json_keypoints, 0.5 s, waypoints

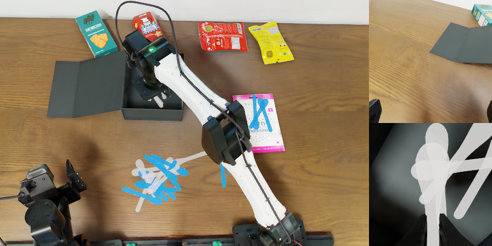R 450 39 56, 11 6 -99, 50 -86 0, 11. L 211 304 135, 89 25 -39, 30 -95 8, 90. Camera 31 45 924, 33 -10 -94, -11 -99 7
{"right": {"points": [437.3, 31.1, 174.8, 442.4, 52.1, 55.7, 457.9, 25.5, 55.7]}, "left": {"points": [104.9, 274.1, 182.1, 227.7, 251.7, 139.4, 194.7, 355.9, 130.7]}}

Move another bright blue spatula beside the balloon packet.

{"right": {"points": [441.6, 28.2, 152.0, 440.2, 54.0, 32.5, 463.9, 12.7, 32.7]}, "left": {"points": [104.9, 274.1, 182.1, 227.7, 251.7, 139.5, 194.8, 355.9, 130.8]}}
